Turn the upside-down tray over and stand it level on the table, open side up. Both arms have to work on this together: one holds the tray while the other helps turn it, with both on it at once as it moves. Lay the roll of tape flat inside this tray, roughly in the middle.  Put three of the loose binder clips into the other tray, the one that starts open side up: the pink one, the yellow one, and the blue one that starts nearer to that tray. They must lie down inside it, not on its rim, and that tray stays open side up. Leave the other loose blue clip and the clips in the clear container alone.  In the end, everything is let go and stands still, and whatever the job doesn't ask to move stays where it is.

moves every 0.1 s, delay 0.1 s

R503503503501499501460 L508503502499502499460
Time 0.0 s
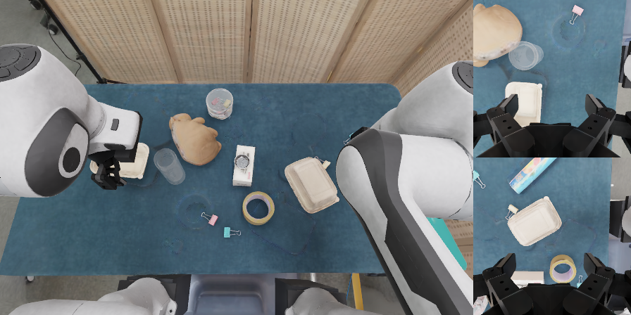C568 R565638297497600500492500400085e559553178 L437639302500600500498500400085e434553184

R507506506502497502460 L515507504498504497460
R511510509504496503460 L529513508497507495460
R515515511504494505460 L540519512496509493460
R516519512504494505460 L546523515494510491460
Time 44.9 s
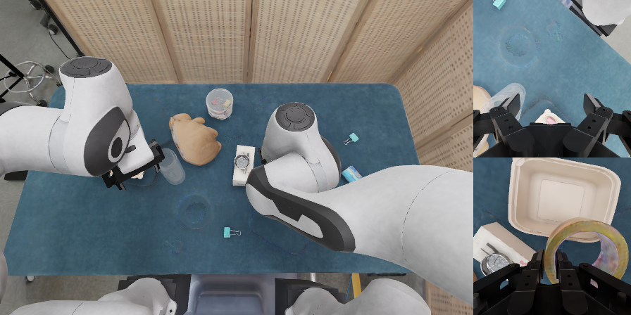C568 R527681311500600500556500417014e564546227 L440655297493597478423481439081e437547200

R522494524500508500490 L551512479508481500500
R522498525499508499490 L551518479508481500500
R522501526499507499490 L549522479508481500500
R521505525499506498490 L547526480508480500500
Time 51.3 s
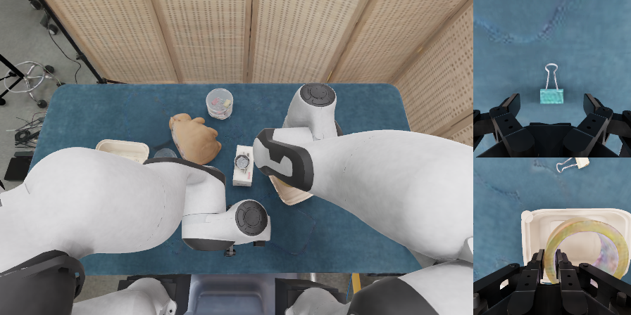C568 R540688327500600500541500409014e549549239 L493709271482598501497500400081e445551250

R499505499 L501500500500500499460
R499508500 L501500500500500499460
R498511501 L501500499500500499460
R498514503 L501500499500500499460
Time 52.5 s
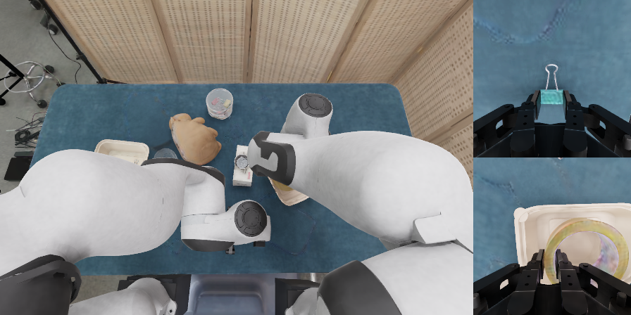C568 R539695326497600500540501408014e544552243 L494708270483599501498501400028e445550247

R505522507499498497490 L496479501
R505518508500498497490 L487470508501503501490
R505515510 L477463514504504502490e535494365
R504513510500498498515 L470456519506504502490e521500363
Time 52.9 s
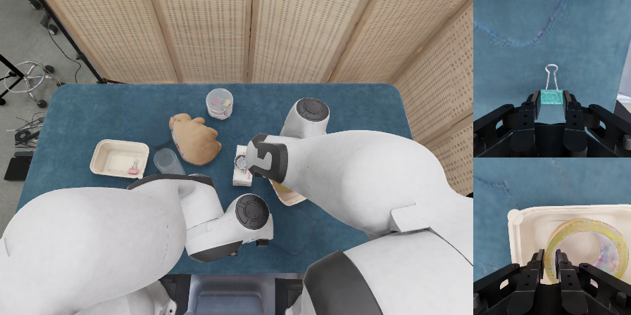C568 R539698325498600500540501409014e542553245 L494704268483598494501494400028e448548235

R504513509500498498515 L472445521507504500490e502505368
R504512509500499498515 L479441520507505498490e487510383
R504512509499499498507 L480442517505503498490
R505512507 L476451513502501499490
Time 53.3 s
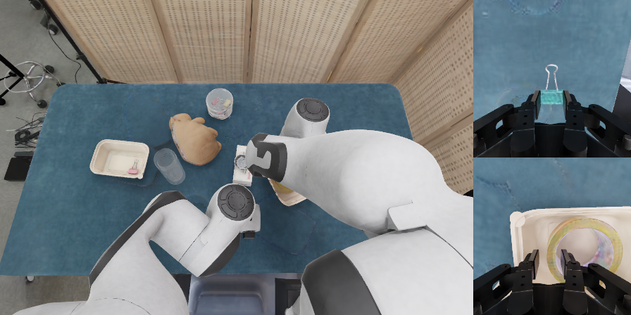C568 R539698326498600501541502409029e541553245 L485692274482598499501499400028e453548205

R505512504499499497500 L473460509499499499490
R504510501 L471465508497495499490
R502506500 L472467507496492498490
L472467507496489498490
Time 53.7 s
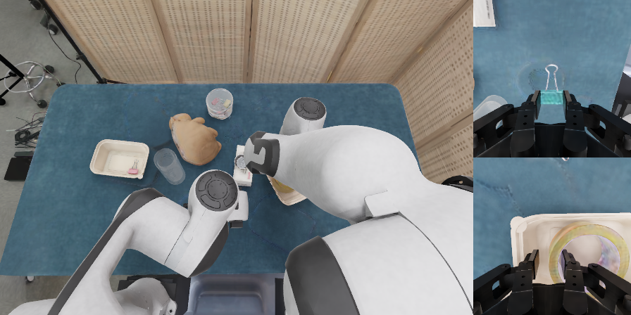C568 R540701328500600500542500409029e538555248 L476679279481598502505503400028e449553187

R499498500 L479475505496493499490
R499492499 L478474507496492499490
R499487498 L476472510496490500490
R499483498 L472468513496487500490
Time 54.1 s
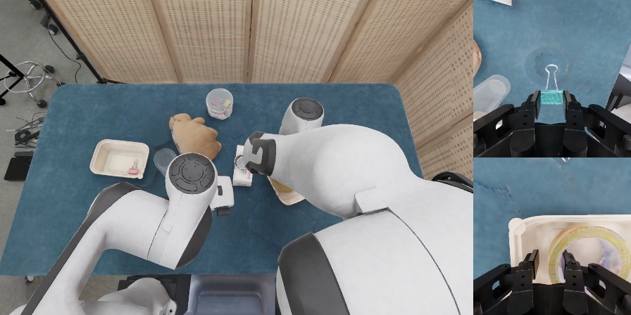C568 R540702328501600500542499409029e537556249 L469672282483599500517503402028e448556180

R499483497 L477473511496491500490
R500469494 L469467515496487501490
R501455491 L462462518496483501490
R508451485 L456466521496480501490
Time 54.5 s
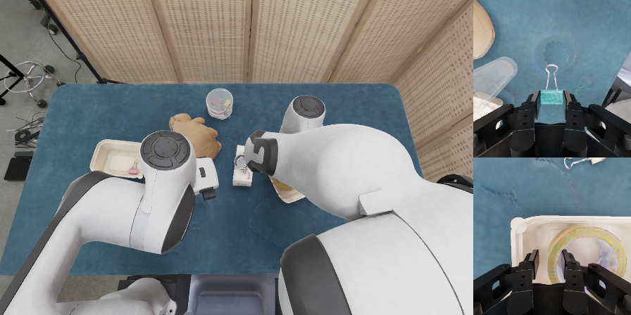C568 R542700330503600501543500410029e539555247 L461664286484599498531503405028e452558178

R513453478499502504500 L454472523496480500490
R517461472498502505500 L456481522496481500490
R525472465498502505500 L457490520495482500490
R530481462498502504500 L459497521494483500490
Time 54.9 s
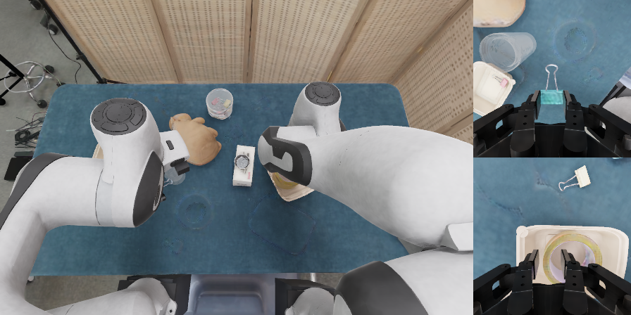C568 R546689330504600502543500410029e547550241 L449656293485599496548504412028e456558180

R534486461498502504500 L460502523493483499490
R524490466498502504500 L471505519493488499490
R525490467498502504500 L471506522494488498490
R527489468499501504500 L468507525495487498490
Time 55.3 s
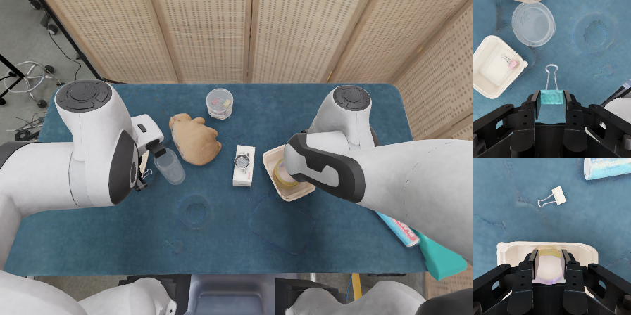C568 R558685324503600501543500410029e560547234 L436654297485599494563505422028e460555187

R532489467499501503500 L463507528495485498490
R524490471499502503500e537498465 L469506523495488498490
R524489470499502504500 L469510524495488497490
R525489470499501503500 L468514524495487497490
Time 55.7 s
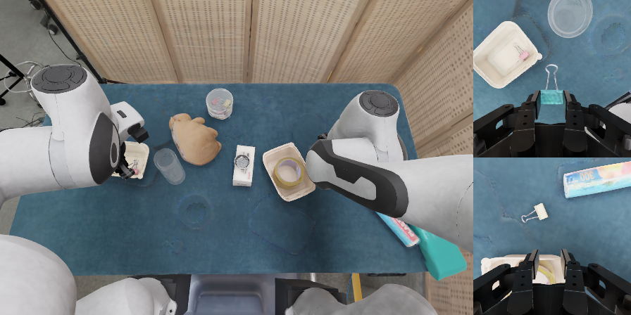C568 R570683319503600500542499409029e568546228 L426654303486599491574504433028e459551198

R531489468 L464517526495485498490
R522490472500499503500 L471516522495488498490
R523490472500498504500 L471523522495488497490
R525490471500498504500 L472529522496487497490
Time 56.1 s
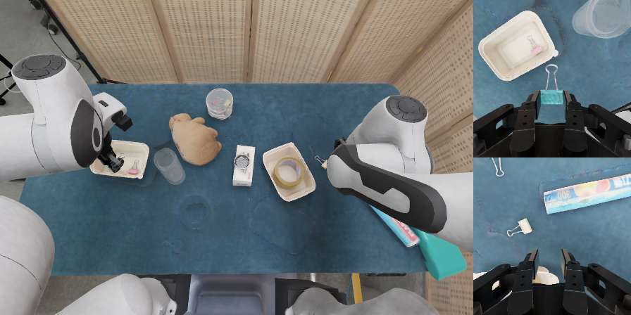C568 R580681315503600500540498408029e574546222 L417657308488599489583504444028e455548209

R531489469500498503500 L469535523496485497490
R523491473500498503500 L476530519496488497490
R523491473501498503500 L476534520495488497490
R524491472501498503500 L475537521495487498490
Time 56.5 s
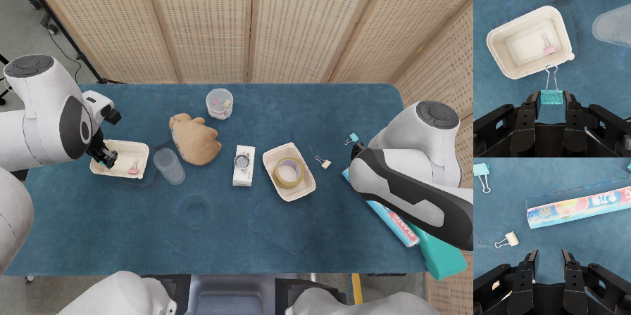C568 R591678310503600499540498408029e578547216 L409663312491599488590503457028e448546219

R529491470501498503500 L472541523496485498490
R522493474501498503500 L478536519496488497490
R523492474501498503500 L478539519496488496490
R524492474501498503500 L476541520496488497490
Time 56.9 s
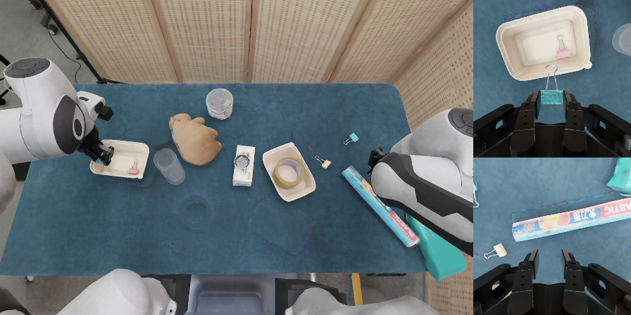C568 R602677305502600500540499408029e581547210 L403671316493599486595503470028e439545229

R529491473500498502500 L473544521497486498490
R522492477 L478538518497489497490
R522492479 L482538514497492497490
R519492482 L485535511497494497490
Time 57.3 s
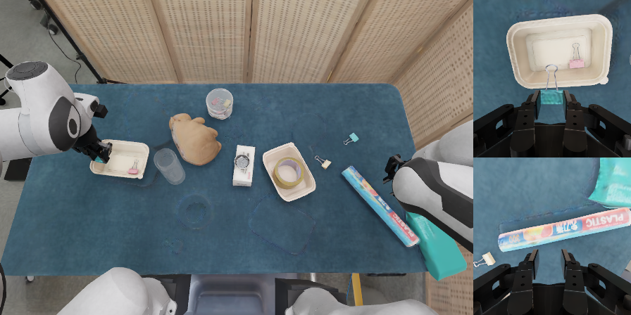C568 R612675300501600499540499408029e583548205 L397679321495599486598503482028e430547238

R518493482 L487533509497495498490
R516493483 L488530507497496498490
R513494485 L489528506497497498490
R508495487 L490525505497498498490
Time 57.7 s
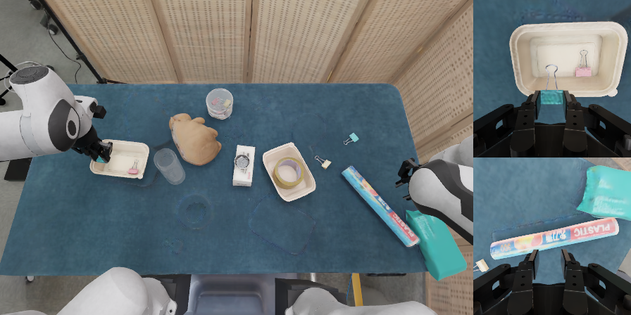C568 R619674297501600499540499408029e584549202 L395685323497599485599502488028e424549243

R505496488501498502540 L491523504497499499490
R503496488500498502540 L493522503497500499490
R503497488500498501540e506506480 L494521502497500499490
R503496488500498501540 L494521502497500499490
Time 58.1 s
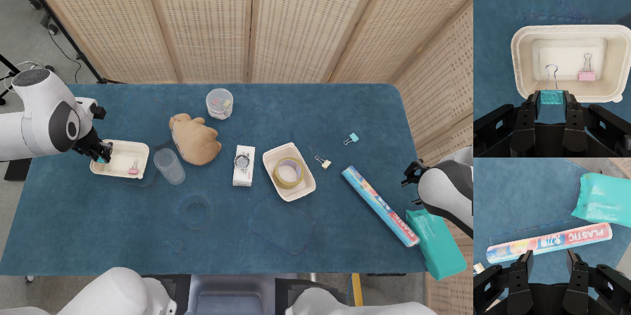C568 R623673295501600500540499408049e584549201 L394687323497599485599501489028e421550245

R503497488501498501530 L494521502497500499490
R501497489500498501518 L494520502497500499490
R499498491500498501505 L495519501497500499490
R496498492 L495517501497501499490
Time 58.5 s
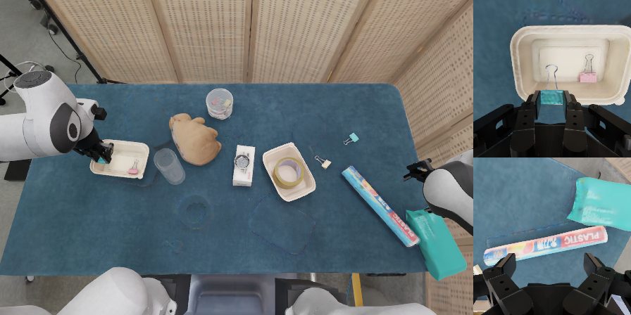C568 R625672294501600500540499408085e584549201 L393689323497599485599501490028e420551246

R495498492 L495516501497501499490
R494499492 L495515501497501499490
R494499492 L495515501497501499490
R494498494 L497515501497500498490
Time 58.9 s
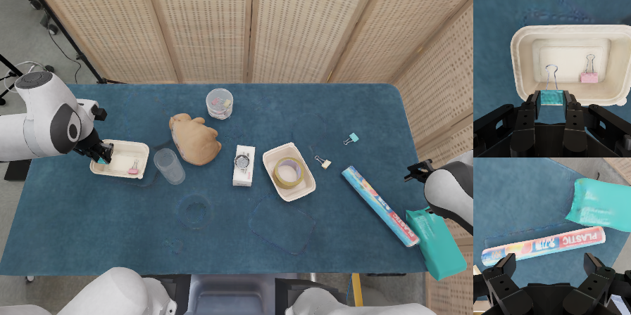C568 R625672294502600499541498409085e584549201 L393689323497599485599502490028e420551246

R493498497 L499513501498500498490
R493499500502500502500 L501509501
R494500501 L501503500
R496501501 L501498500
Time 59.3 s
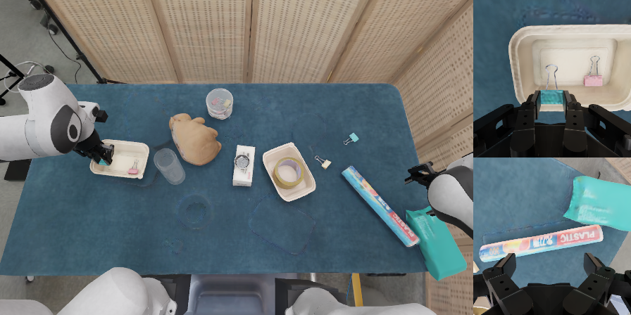C568 R625672292500600499543499410085e586551196 L392694324499599483599499489028e416553249

R498501502 L500495499
R500501502 L500495498
R502501502 L500495497
R503501501 L500496496
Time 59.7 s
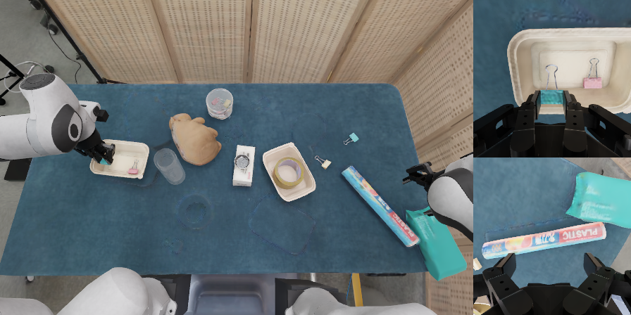C568 R623672292499600500542501409085e586551195 L392694325499599483599499489028e415553250

R504501500 L500496496
R504501500 L500496496
R504501500 L500497496
R504500500 L501498496
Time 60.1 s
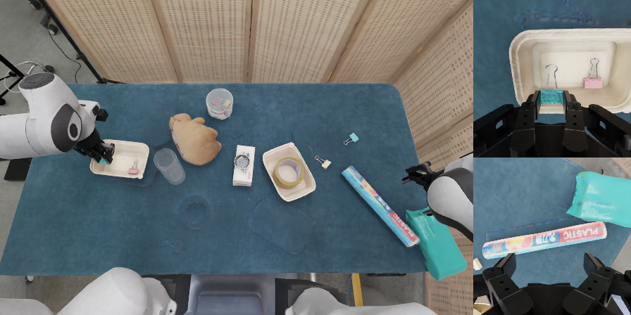C568 R623672292499600500542501409085e586551195 L392693325498599483599500489028e416553250

R504500501 L501499496
R503500501 L501500497
R503501500
R502501500
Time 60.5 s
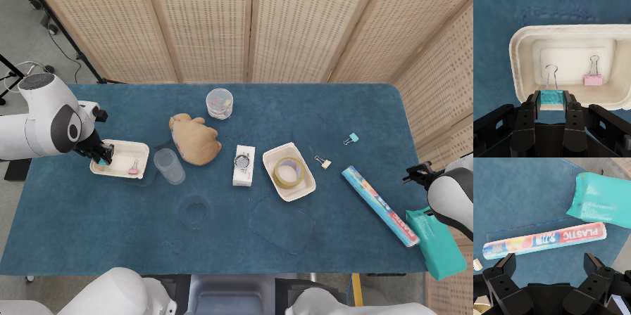C568 R623672292499600501542501409085e586551195 L392693324498599483599500489028e416553249

R502501500
hold
hold
hold
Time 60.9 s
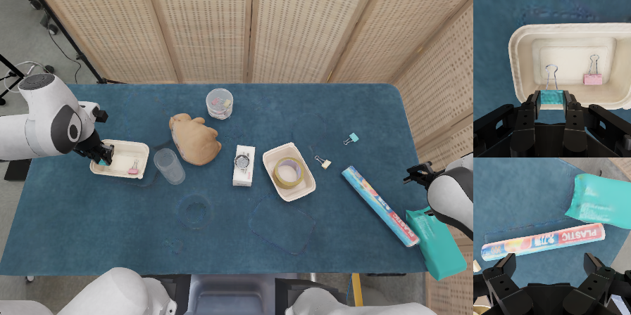C568 R624672292500600500542500409085e586551196 L392693323498598483599500489028e417553249

hold
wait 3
L501508504
L501515507500499500490
L501522507
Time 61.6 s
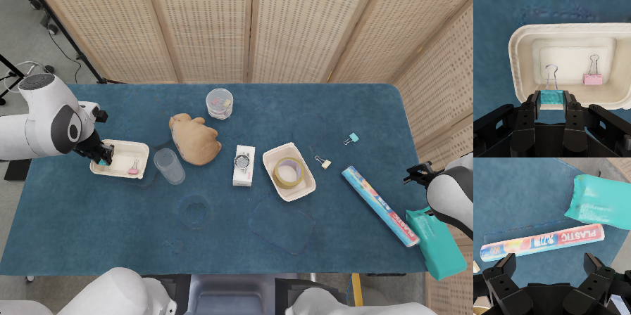C568 R624672292500600499542499409085e586551196 L392693323498598483599500489028e416553249

L501529508
L499532508
L498533508
L498529508
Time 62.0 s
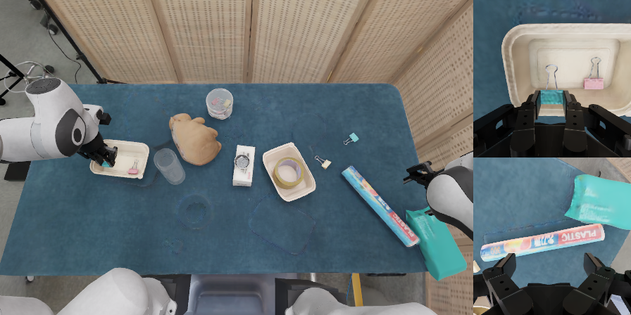C568 R624672292501600499542499409085e586551197 L393698323498598482600500491028e414554251

L497524509
L497518509
L497513509
L497510508501500500514
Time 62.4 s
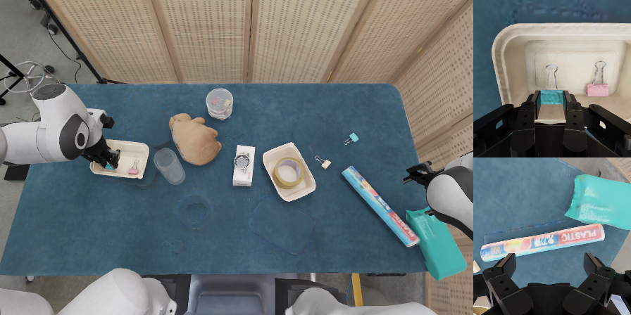C568 R624672292501600499542499409085e586551197 L393702323499598482600500491028e411557254

L497509508501501501512
L497509508501501501512
L498508506500500500507
L500507505
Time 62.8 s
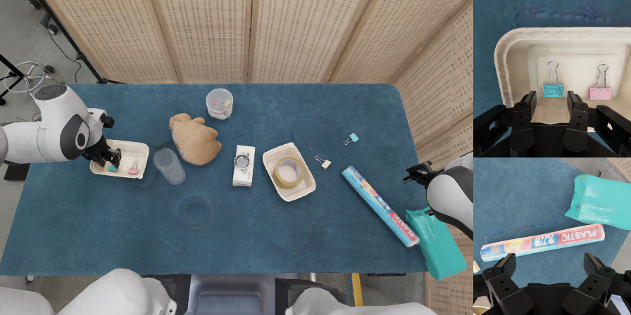C568 R624672292501600499542499409085e586551197 L392703324498598483600500490041e411557255

L500505503
L499502501
hold
L500497499
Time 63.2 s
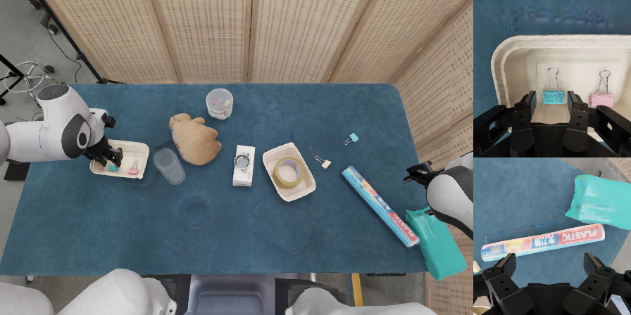C568 R624672292500600499542499409085e586551196 L392706326499598482600499491041e409559257

L500497499
L500497498
L500490498
L501484498
L502467497
L505452496
L518441500499498500500
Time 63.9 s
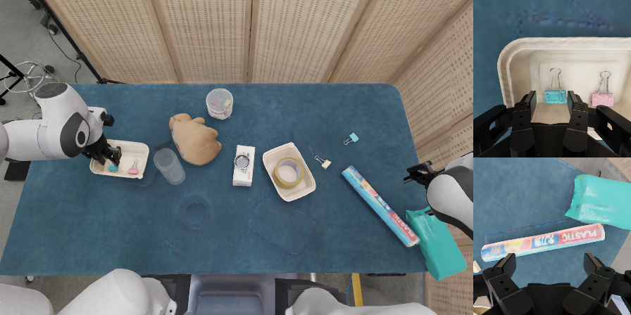C568 R624672292500600499542499409085e586551196 L391703326498599483600501491041e411558256

L529436503499497499500
L544438510500495498500
L555444515499493497500
L562449519499491497500
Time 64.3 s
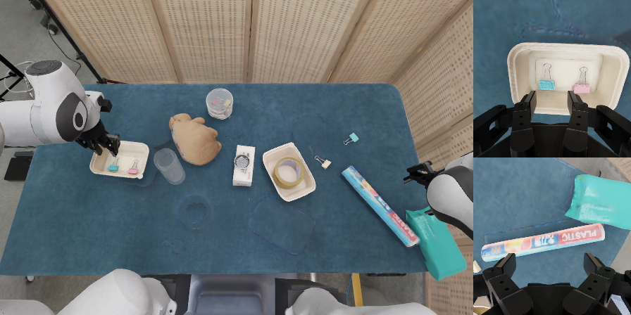C568 R624672292500600499542499409085e586551196 L398687330497599483600502495041e419552249

L566452521499489497500
L561459519499490497500
L555465515499491496500
L549470511498491496500
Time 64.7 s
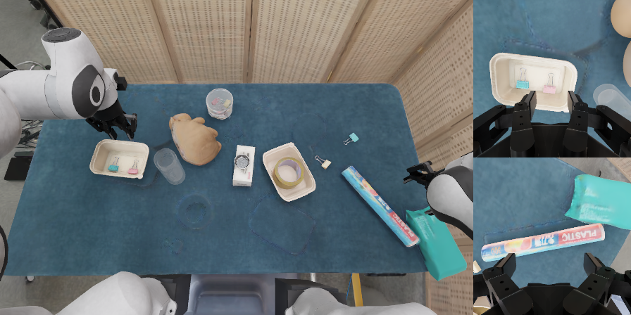C568 R624672292500600499542499409085e586551196 L415673338497599483600503503041e427550246

L535480505498493496500
L537484502498493496529
L542487500498493495529
L551488500498493495528
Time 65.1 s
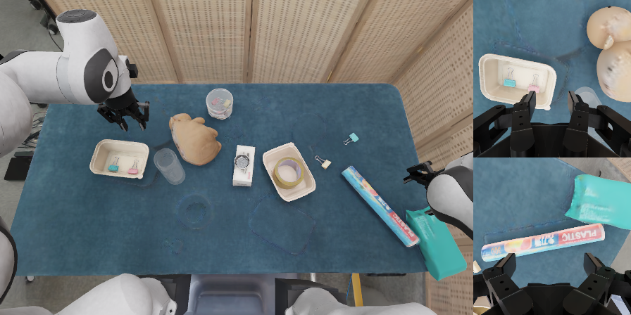C568 R624672292500600499542499409085e586551196 L424668342498599483600504509042e429550246

L557489499498493495515
L560491499498493496500
L560493497498492496500
L546495496498494496500
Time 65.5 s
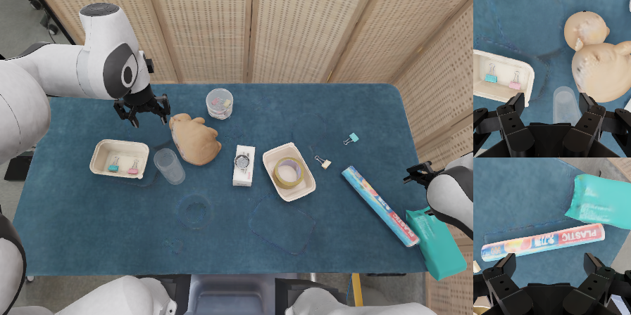C568 R624672292500600499542499409085e586551196 L439665343499599484599503516070e431549247

L545496496498494495500
L546497497497494495500
L552497498497493495500
L545498498497494495500
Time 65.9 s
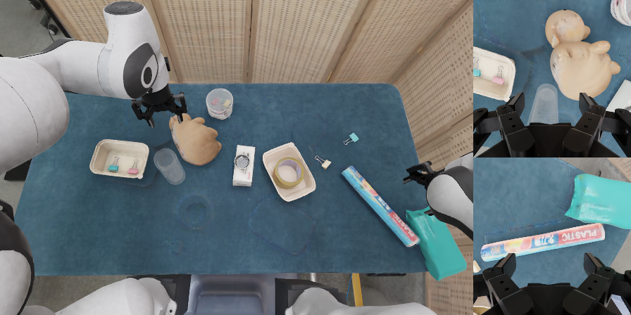C568 R624672292500600499542499409085e586551196 L450664344500599484597504522070e434550247

L548499498497494494500
L550499498496494494500
L554500498496493494500
L546500498496495494500
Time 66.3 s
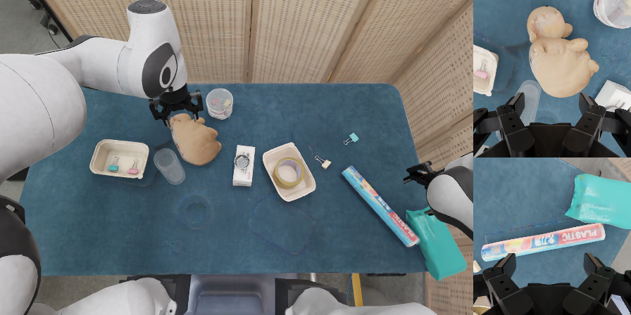C568 R624672292500600500542499409085e586551196 L462664344501599485596503527070e435550248

L548501497496495495500
L549502496496494495500
L554502496496493495500
L545502496496495495500
